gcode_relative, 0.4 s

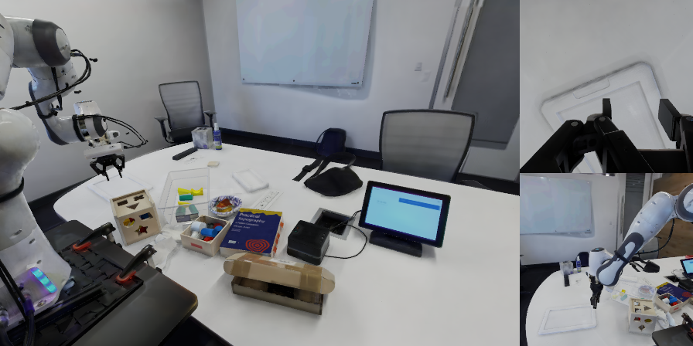R 461 484 144, 6 2 -100, -86 52 -4, 48. Camera -60 -638 660, 75 48 -45, 52 -85 -4

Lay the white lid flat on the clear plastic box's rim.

G91 G1 X-12.8 Y38.0 Z-22.8 A-0.8 B-0.3 C7.6 S47.6
